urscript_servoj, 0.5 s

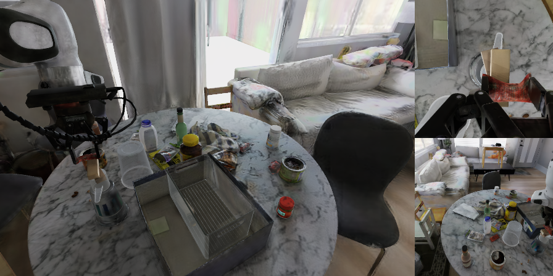R joints 18 -14 -13 -142 -19 116 -45, 393 -26 226, -18 -27 -94, -87 49 3, 51. Camera 222 -515 583, 68 46 -57, 57 -82 1
servoj([0.3159, -0.2478, -0.2323, -2.4801, -0.3377, 2.0262, -0.7875])
rq_move(108)

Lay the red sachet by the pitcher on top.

servoj([0.2982, -0.2616, -0.2526, -2.5071, -0.3624, 2.0726, -0.7893])
rq_move(152)
